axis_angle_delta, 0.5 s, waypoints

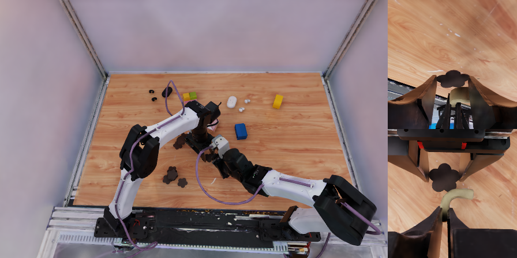R 233 -51 74, 61 54 -58, 66 -75 1, 9. L 275 -13 63, -9 -3 -100, 67 -74 -4, 40. Camera -144 -19 973, 51 6 -86, 2 -100 -5

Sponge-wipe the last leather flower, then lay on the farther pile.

right position: 0.3 -9.6 -1.1; rotation: -0.06 0.02 -1.00 9.1; gripper: 0.0
left position: 7.1 7.6 0.1; rotation: 0.10 -0.86 -0.50 6.5; gripper: 2.7
